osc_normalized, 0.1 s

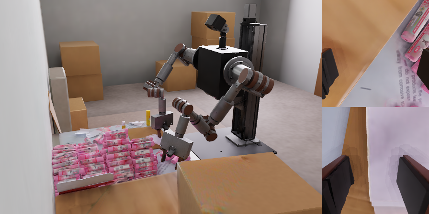R 333 -37 33, 0 0 -100, 96 27 0, 40. L 467 435 113, 29 -2 -96, 59 -78 19, 72. Camera 943 1616 869, -32 -88 -34, -94 34 0

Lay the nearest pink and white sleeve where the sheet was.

[0.037, -0.013, 0.078, 0.003, -0.002, -0.007, -0.10, 0.000, 0.000, 0.000, 0.000, 0.000, 0.000, -1.00]
